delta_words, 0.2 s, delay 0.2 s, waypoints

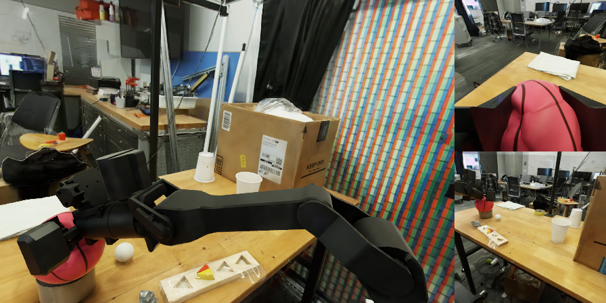R -267 277 370, -89 34 29, 30 0 95, 51. Camera 412, 3 29 96, 99 -11 0

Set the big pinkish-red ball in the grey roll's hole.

R down 2 tipaway 0 open 35
